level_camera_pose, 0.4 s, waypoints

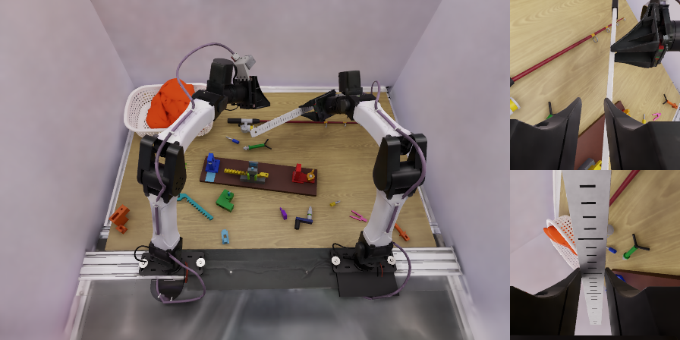R 182 771 682, -49 67 56, 31 73 -61, 26. L 34 709 663, 79 38 49, 62 -56 -56, 27. Camera 938, 0 87 49, 100 -1 0
R545693421451567556531573439026 L509677416579538549562444444027

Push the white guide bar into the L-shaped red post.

R542688422447561560530579447000 L518676417584531545554441440027
